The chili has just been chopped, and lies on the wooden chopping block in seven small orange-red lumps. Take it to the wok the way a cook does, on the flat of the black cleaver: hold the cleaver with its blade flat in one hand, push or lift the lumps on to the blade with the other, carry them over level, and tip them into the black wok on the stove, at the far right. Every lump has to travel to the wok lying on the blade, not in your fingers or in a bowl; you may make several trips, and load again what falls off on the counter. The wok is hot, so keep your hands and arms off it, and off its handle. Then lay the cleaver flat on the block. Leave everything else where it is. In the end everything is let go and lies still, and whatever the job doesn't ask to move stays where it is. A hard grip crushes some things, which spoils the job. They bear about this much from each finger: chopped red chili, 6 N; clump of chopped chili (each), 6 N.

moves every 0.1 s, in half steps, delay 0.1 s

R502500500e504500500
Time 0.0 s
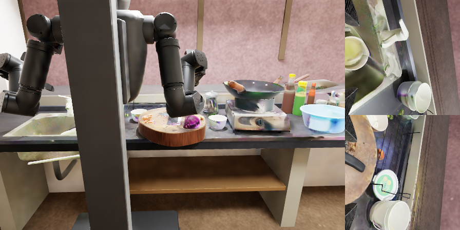C519 R518571586471556578594502534093e514563467 L329573577527558577594500466093e360562468

R508504501500496494500e512496497
R516508501499492488500e527492494
R524512502497490484500e541488493
R530512504498486478500e553482490
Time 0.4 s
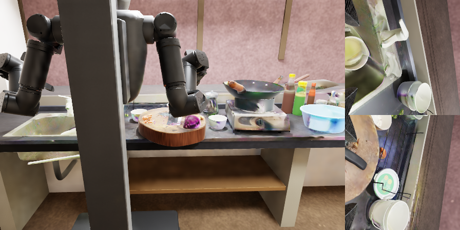C519 R520572587471558576593497537093e518562467 L329573577527558577594500466093e360562468

R534516503498482472500e563474489
R538518503496478470500e573466488
R542518503497474468500e583458493
R544516506497470464500e587450495
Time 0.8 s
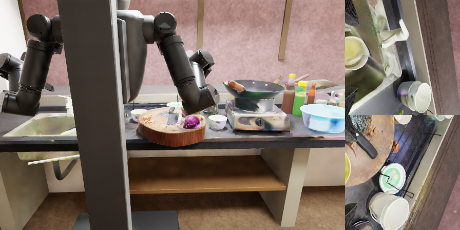C519 R527574588473564572584479551093e531556465 L329573577527558577594500466093e360562468

R546518506495468461500e592440501
R542514507493464459500e594430510
R540512507493462459500e593420518
R533510509493458461500e588412525
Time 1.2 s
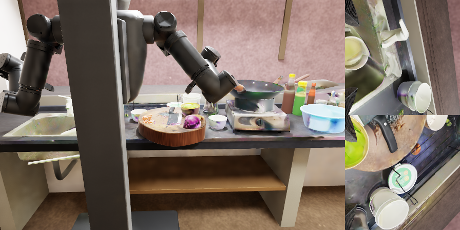C519 R534576590475573563559460570093e550543466 L329573577527558577594500466093e360562468

R529510508491454461500e583404537
R521506510489450461500e576398550
R513504511489448463500e565394561
R503502510489446465500e554392571
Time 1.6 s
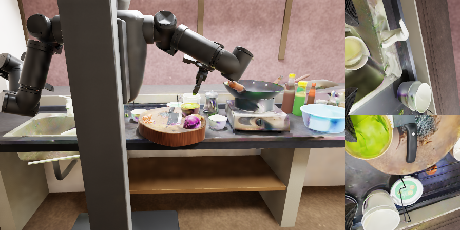C519 R538577593476583550518453586093e566524475 L329573577527558577594500466093e360562468

R495502510487444467500e542394580
R485502509486444471500e527396590
R475502506484444473500e512400597
R466502503484442475500e498408604
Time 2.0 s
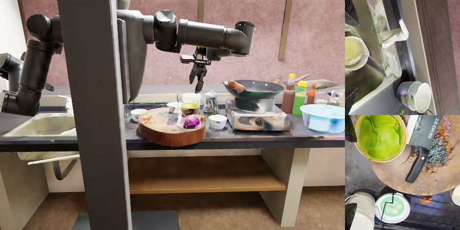C519 R535577595478592532471462588093e574502492 L329573577527558577594500466093e360562468

R456502500484440477500e483418605
R448504498482442480500e471426608
R442504493481444482500e459436607
R439506489483446485500e450446602
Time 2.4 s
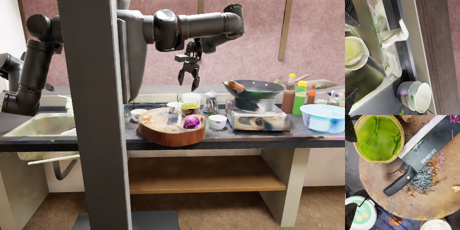C519 R524577594483598512431479569093e570486514 L329573577527558577594500466093e360562468

R435506483483446487500e442456596
R433506481481448488500e436468591
R434506479483452493500e433478585
R436508477482456495500e432484575
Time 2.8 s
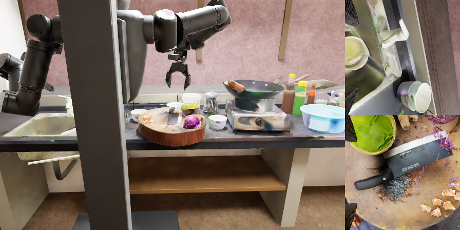C519 R510577590490599494408493538093e558477533 L329573577527558577594500466093e360562468

R440508473484460495500e433490565
R444506473486464495500e437494555
R450504474486468497500e442498545
R458504478488472497500e449502538
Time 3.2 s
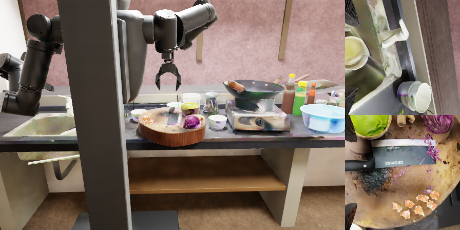C519 R497579584497598480401499511093e545475546 L329573577527558577594500466093e360562468

R467504481492478497500e460502529
R475504486494486500500e472502518
R487502493496492500500e483502511
R494500498e494502504
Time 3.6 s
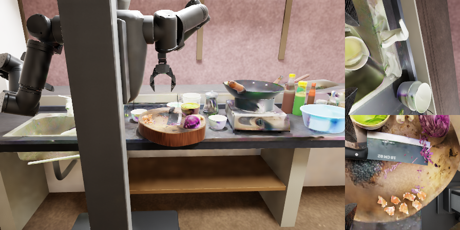C519 R491579580501597475400500497093e538475551 L329573577527558577594500466093e360562468

hold
hold
hold
hold
R510512503498498500460
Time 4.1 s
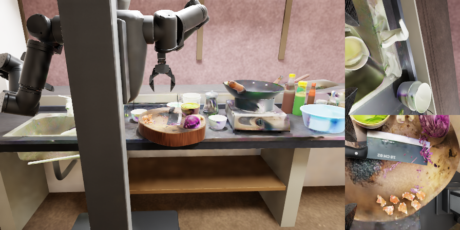C519 R491579580502597474400501496093e537476552 L329573577527558577594500466093e360562468

R517522507496494500460
R535546517494490500460
R546564524492486499476
R547578520492490499490
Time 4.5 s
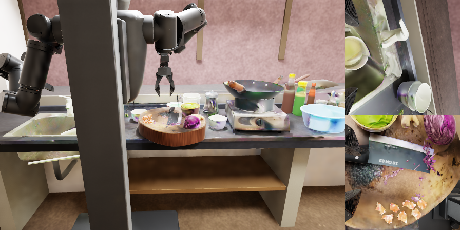C519 R496585582503596471401500489052e534481554 L329573577527558577594500466093e360562468

R535582513494494500500
R522564506
R510544501
R502520500
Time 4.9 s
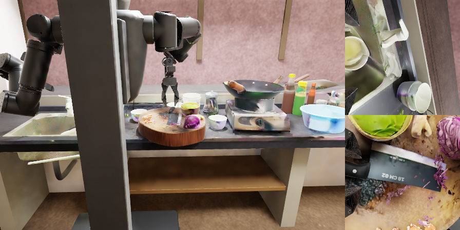C519 R503599585505595468401500485046e529494558 L329573577527558577594500466093e360562468

R500506500
hold
hold
hold
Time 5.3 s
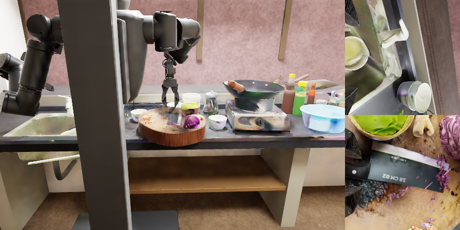C519 R503601585505595468401500485046e529496558 L329573577527558577594500466093e360562468

hold
R500514496
R501528490500498500500
R501532488
R499530488
R501526490
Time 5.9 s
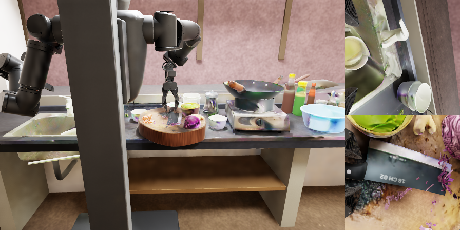C519 R503606583505595468401500484046e529498558 L329573577527558577594500466093e360562468

R501522490
R500512496
R500504498
hold
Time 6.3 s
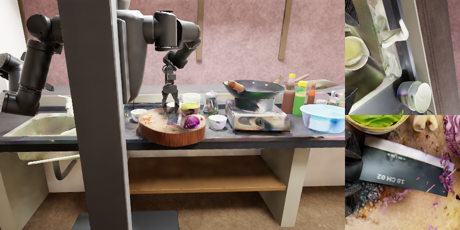C519 R503609582505595468401500484046e529500557 L329573577527558577594500466093e360562468

hold
R502500502500500500460
R504502502498500500460
R504500502498500500464
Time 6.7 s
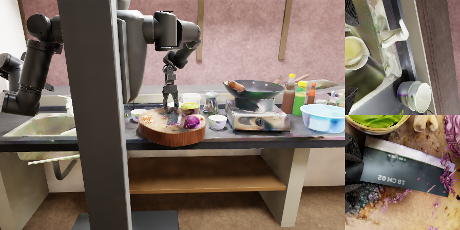C519 R503609582505595468401500484036e529500557 L329573577527558577594500466093e360562468

R502500500500500498466
R502502500500500498466
R502502500500500500466
hold
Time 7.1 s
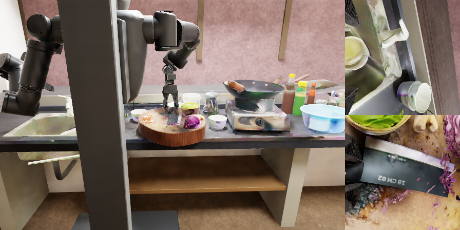C519 R504609582506594467401500484035e528500558 L329573577527558577594500466093e360562468

hold
hold
R492492499
R484484499498500500490
R474462498492500501490
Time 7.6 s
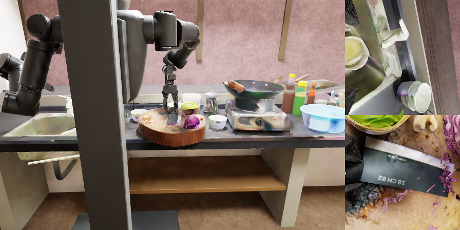C519 R503609582506594467401500484035e527500558 L329573577527558577594500466093e360562468

R468446499490502501490
R474440504492504501490
R484438501490504501490
R492450501492502499490
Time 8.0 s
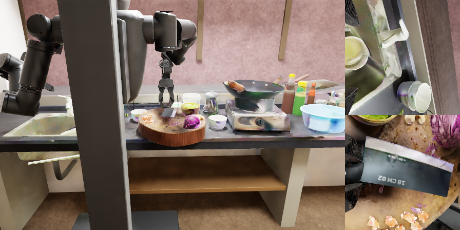C519 R496599580503591459401497487035e523496560 L329573577527558577594500466093e360562468

R496466504496502500490
R500482500
R502492502
R500496500
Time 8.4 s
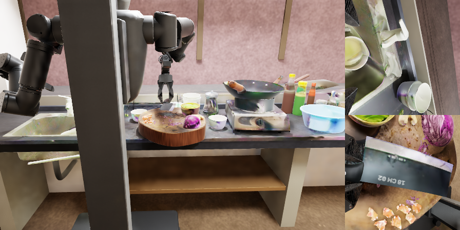C519 R495593580502590456401497488035e521494561 L329573577527558577594500466093e360562468

hold
hold
R500498502
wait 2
R498498500502504498490
R496498498502508498490
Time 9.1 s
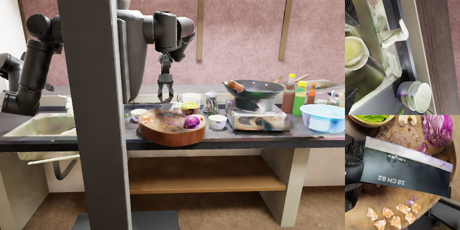C519 R495593580502590457401497489035e522493560 L329573577527558577594500466093e360562468

R493496491504518498490
R489496489508528499490
R484490479508538499490
R478490476508546497490
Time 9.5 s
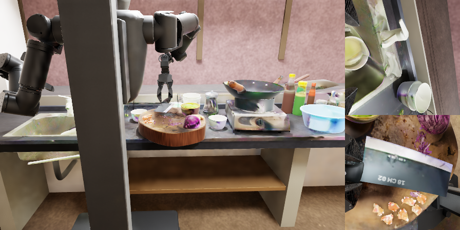C519 R493593579496592461400499506035e529486557 L329573577527558577594500466093e360562468

R478488470506554496490
R477488466504560498490
R477488464500562500490
R477490462498562500490
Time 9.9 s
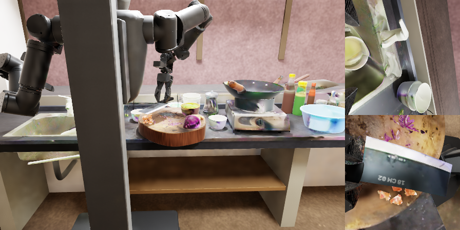C519 R489591575484594470411499546035e542475549 L329573577527558577594500466093e360562468

R481492462500562500490
R483492461500562500490
R487492459498562502490
R489492459498562502490
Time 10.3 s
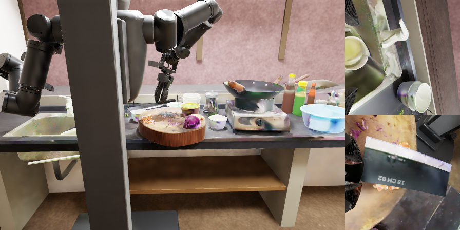C519 R485590570472594481443499582035e551471539 L329573577527558577594500466093e360562468

R493494457500562500490
R496496455500560500490
R500496454498560500490
R504498454498562500490
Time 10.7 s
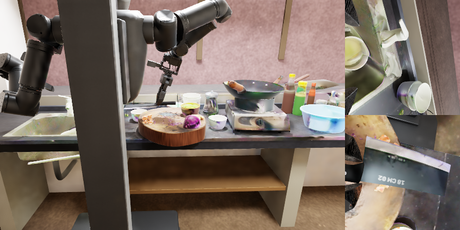C519 R485590563466594497488499599035e560471529 L329573577527558577594500466093e360562468

R506498454500562500490e540538447
R508500452500560502490
R510502451500560502490
R516502449498560500490
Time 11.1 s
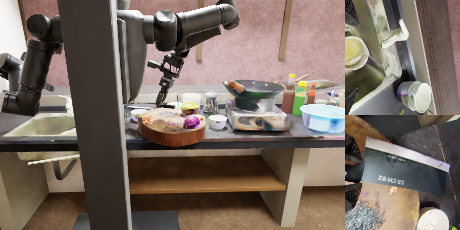C519 R487590555468594514535499594035e568480517 L329573577527558577594500466093e360562468

R520506445498560500490
R522508446500562502490
R518518445498558504490
R514524449500554504490e495624365
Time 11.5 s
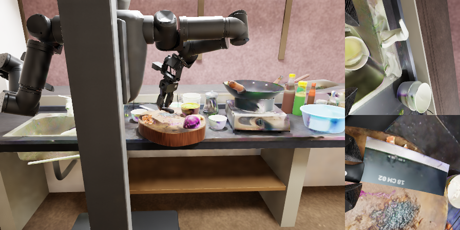C519 R493592546478594527574498567035e573496499 L329573577527558577594500466093e360562468

R516532453500546502490
R508538452500540504490
R507536464502532502490
R503534464500524504490
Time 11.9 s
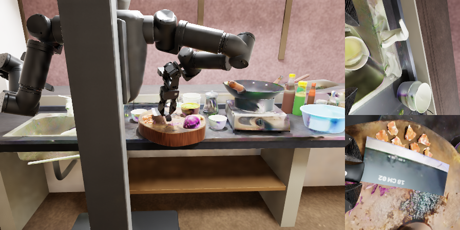C519 R498598540488593535592497538035e570515476 L329573577527558577594500466093e360562468

R500522476500514502490
R497516482500508502490
R497506492
R495500490
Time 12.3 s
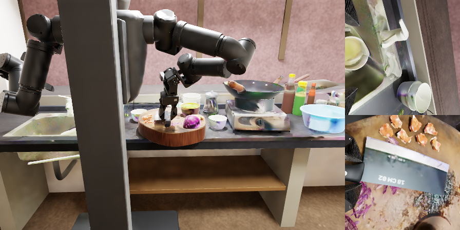C519 R499603536491592537596498528035e567518466 L329573577527558577594500466093e360562468

R494498496
R494496498e504498506
R494496498
R494496496
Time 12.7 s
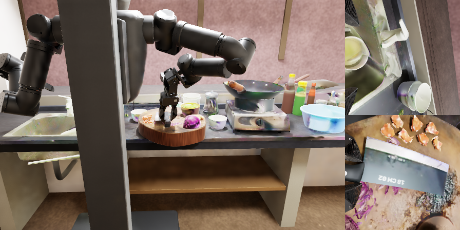C519 R499603536491592537596498527035e567518466 L329573577527558577594500466093e360562468

R496498498
hold
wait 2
R498514498502500500490
R496528496504500502490
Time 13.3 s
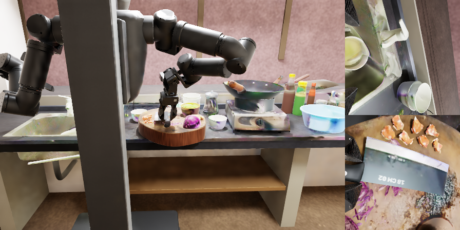C519 R499603536491592538596498528035e567518465 L329573577527558577594500466093e360562468

R497530492
R499526492500500502490
R500514498
R500506498
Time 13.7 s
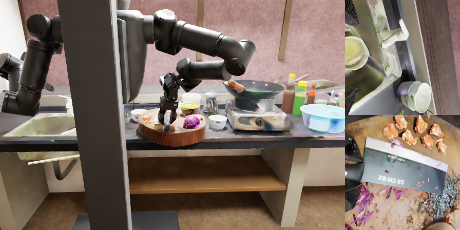C519 R498608535489591539596499529035e566519463 L329573577527558577594500466093e360562468

R502502498
hold
hold
hold
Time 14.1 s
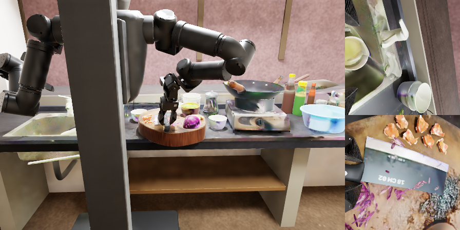C519 R498609535489591539596499529035e565519463 L329573577527558577594500466093e360562468

hold
R500502496506502502516 L518504499500508500460
R500502494512502503516 L536506497500514502460
R499500484518502505514 L573514492498528502460
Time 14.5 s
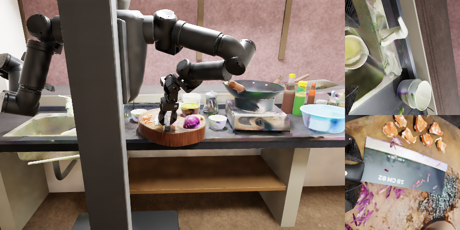C519 R498609536489590543596499528039e564517459 L331573577529558576593501463079e360562468

R500500480523500508506 L605518490498540504460
R500504472529500510500 L627526488496550506462e475482468
R500510472535502513500 L644528486496556506472e462478475
R500516470533502513500e470482453 L646530482496558506485
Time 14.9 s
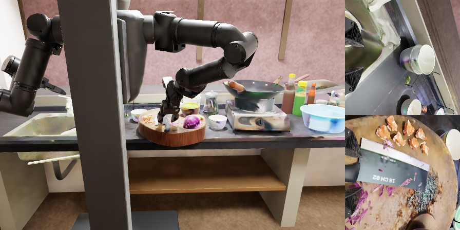C519 R498606537483575564596499528049e560509446 L353577576549560563578503437027e357560464

R502516476535502511500e467512463 L648530482496560506495
R501514488531502509500 L648530484496560506500
R500518494525502508500 L648528486496558506500
R500510506522502506500 L648526484496558506500
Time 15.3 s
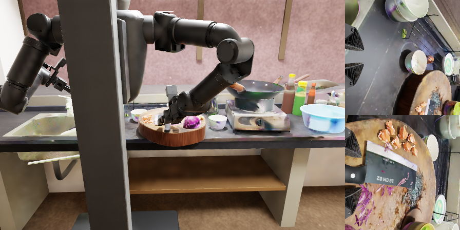C519 R498607534478555581597500526049e553510438 L383583573567564537545503411018e350557467

R502512504514500503500 L648526484496560506500e463492585
R500504504506500502500 L646526486498560506500e472492602
R500504500 L644526486498560506500
L640530485498552506500
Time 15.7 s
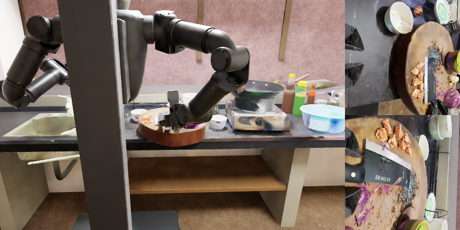C519 R498609535477547585597500526049e549515436 L413588570574568505505502400018e346557484

L633532491498542504500
L621534492498530502500
L605534496500518502500e541506560
L596538498500510500500e541506541
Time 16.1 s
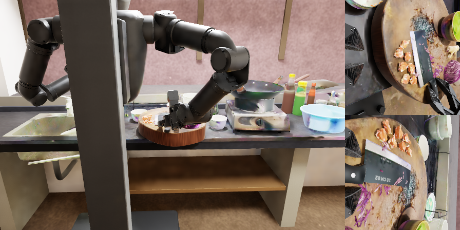C519 R498609535477547585597500525049e549515436 L438595568570570485479500402018e354559502

L590542499
L570534498
L550522498
L524510500
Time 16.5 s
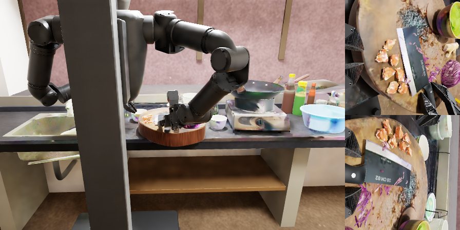C519 R498609535477547585597500525049e549515436 L454602568570570483476500403018e362561507

L510502499
hold
hold
R500500504500498500460
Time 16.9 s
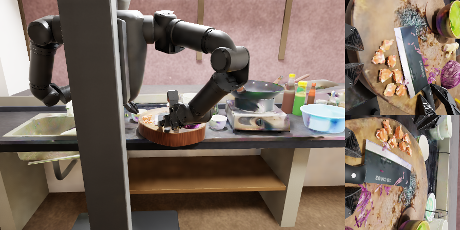C519 R498609535477547585597500525049e549515436 L456603568570570483476500403018e363561508

R502500506500498500460
R502498506500498500460
R504498502500500500467
R502500502500500500467
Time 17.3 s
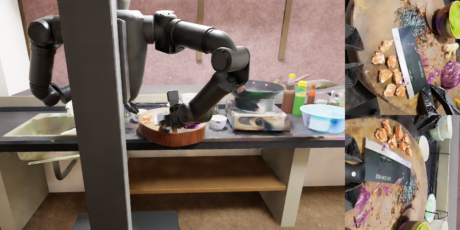C519 R498609536477547585596500526034e550515437 L456603568570570483476500403018e363561508

R502500500500500500467
hold
R502494500503502492490
R502490498505502482490
R498486496506504476490
R496482496506504472490
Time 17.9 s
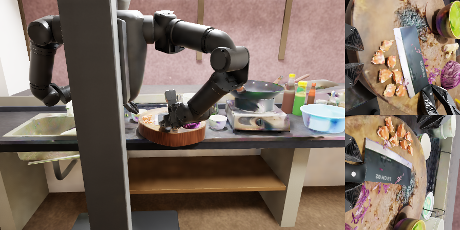C519 R499608536482547586596490525034e549515436 L456603568570570483476500403018e363561508

R496492498505504484490
R496504500
R498504502
hold
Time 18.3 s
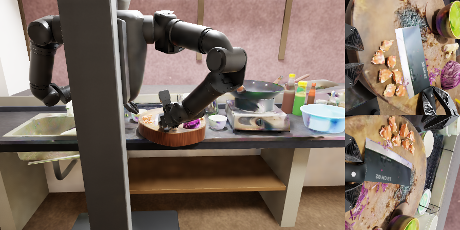C519 R499607535489546588595480523034e546515433 L456603568570570483476500403018e363561508

hold
hold
L508518497498500500492
L519536491498500500492
L536532483498500500494
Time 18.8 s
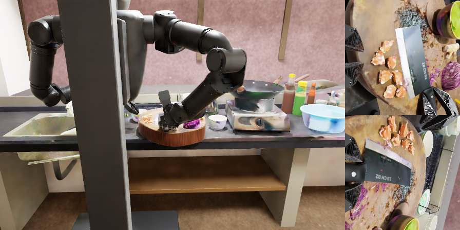C519 R498607535489546588595480523034e546516433 L457605568570569483476500403015e364561508

L548520478
L556506476
L558502477
L558500477
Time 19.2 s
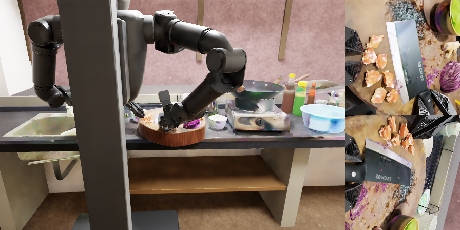C519 R498607535489546588595480523034e546516433 L466609565570569483476500403011e370563508

L558500477e523500512
L558498479e521498518
L556496478
L554494478
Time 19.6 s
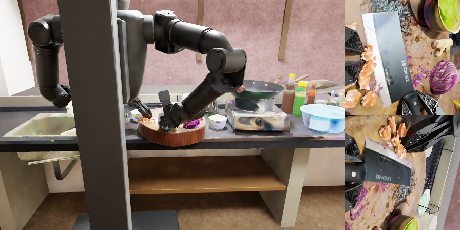C519 R498607535489546588595480523034e546516433 L478609561570569483477500403011e375563509

L550492482
L527494490e509496513
L508498497e497496512
L494502502
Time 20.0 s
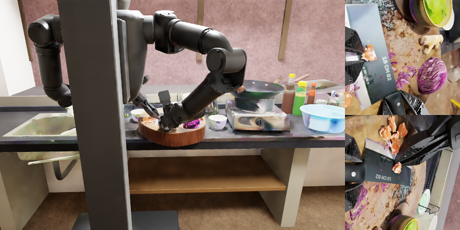C519 R498607535489546588595480523034e546516433 L486607558570569482476500403011e380563511

hold
hold
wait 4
L490486501500500500507
L480472504502500502507
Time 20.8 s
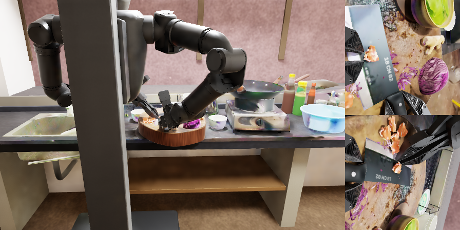C519 R498607535489546588595480523034e546516433 L485607558570569482476499403011e379563512

L456474528502500500505
L436482549
L416498569e444478528
L412502573e445474530
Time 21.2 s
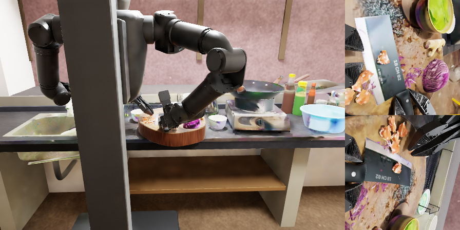C519 R498607535489546588595480523034e546516433 L476603563570569482475499403016e373561514

L425506564
L448504546
L476500522
L491500511
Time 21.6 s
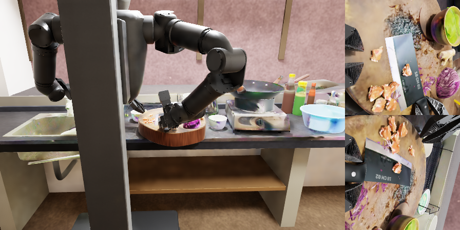C519 R498607535489546588595480523034e546516433 L463604574570570483476500403016e366558517

hold
hold
L514514499500500500493
L528530496500500500493
L547526490500500500494
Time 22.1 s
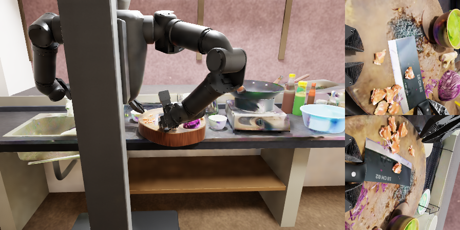C519 R498607535489546588595480523034e546516433 L464605574570570483476500403014e367558518

L555516484
L562506479
L560504479
L560496479
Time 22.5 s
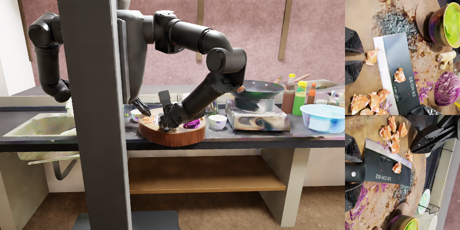C519 R498607535489546588595480523034e546516433 L475609572570570483477500403010e373559518

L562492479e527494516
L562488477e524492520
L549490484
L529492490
